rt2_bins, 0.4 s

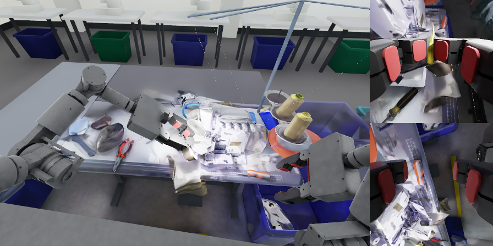R 518 -337 109, 25 18 -95, -96 20 -21, 106. L 638 40 161, 6 -80 -60, -100 -6 -2, 2. Base. Head 8 45. Camera 134 7 774, 70 9 -71, 14 -99 1

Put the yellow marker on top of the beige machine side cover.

0 128 128 128 128 128 128 0 128 111 122 128 128 128 255 128 128 128 128 128
